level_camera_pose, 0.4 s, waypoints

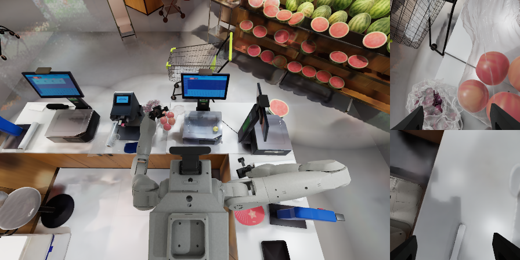R 360 1290 340, -2 96 29, 95 -7 31, 68. L -306 1244 890, 28 65 71, 38 60 -70, 59. Camera 1471, -1 88 48, 100 1 0
R590823335498596529595493531068 L424811473528565571538560430059

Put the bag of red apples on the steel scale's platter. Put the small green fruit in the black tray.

R578818368484589542591497541068 L441815475549567556560521423060
